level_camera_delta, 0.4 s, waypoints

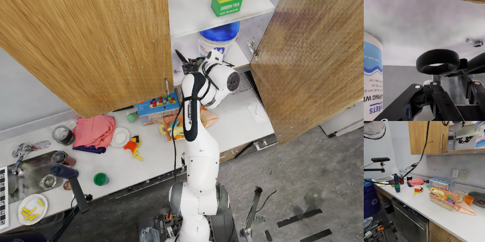R 26 774 650, -47 53 71, -83 -1 -55, 32. Camera 1356, 0 92 39, 100 0 0

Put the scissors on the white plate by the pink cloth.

R534500349490525495468
